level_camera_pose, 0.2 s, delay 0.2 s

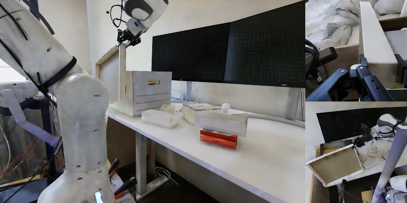R -170 -151 869, -62 42 66, 77 17 61, 39. Camera 253, 0 19 98, 100 0 0
R458462467438542566577517561039

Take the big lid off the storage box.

R464476456439531572578515560020
